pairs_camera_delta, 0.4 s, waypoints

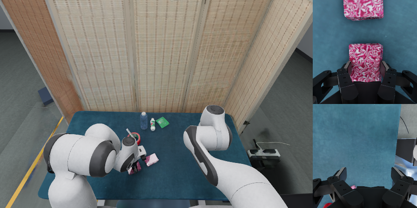R 239 251 882, 0 70 71, 2 71 -70, 85. L -154 430 1093, -2 71 71, 42 65 -63, 53. Camera 1100, 2 -71 -71

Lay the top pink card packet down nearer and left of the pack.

L: position x=+0 y=-2 z=-1 rotation rx=+0.0 ry=+0.0 rz=+0.0 grip=+32
